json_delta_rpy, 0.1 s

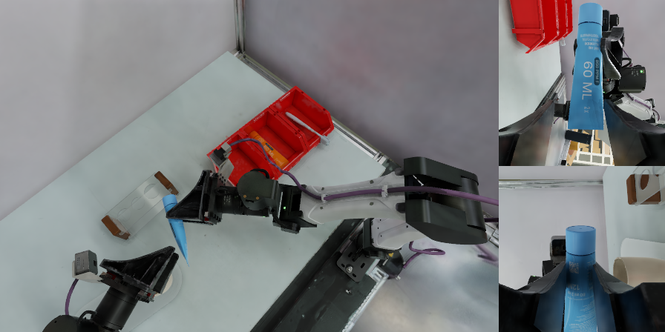R 364 -6 209, 78 61 -11, -5 -12 -99, 27. L 313 61 203, 37 -92 -15, 0 -16 99, 55. Camera 153 -18 764, 29 -28 -91, -72 -70 -1

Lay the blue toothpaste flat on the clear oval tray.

{"right": {"position": {"x": -0.7, "y": -0.6, "z": 0.0}, "rotation": {"roll": -0.1, "pitch": 0.1, "yaw": 0.3}, "grip": 0.00}, "left": {"position": {"x": 4.6, "y": -8.0, "z": -1.2}, "rotation": {"roll": 0.1, "pitch": 0.0, "yaw": -0.6}, "grip": 0.65}}
